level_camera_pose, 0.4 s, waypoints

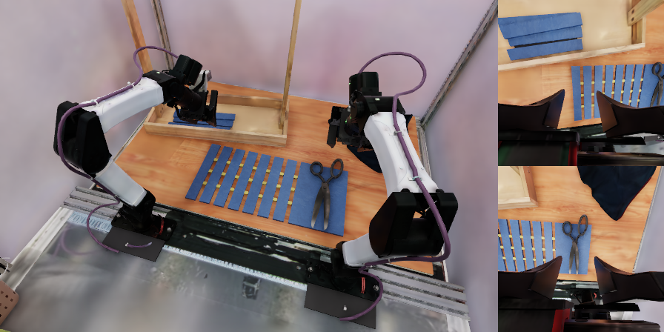R 278 591 570, 15 80 58, 98 -2 -22, 70. L -147 636 723, 30 78 55, 94 -15 -30, 70. Camera 810, 0 77 64, 100 0 0
R570648393515580558598498478070 L463659431530578555594485470070

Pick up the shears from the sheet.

R565658396496599510596507474060 L467675438508597521596498472060
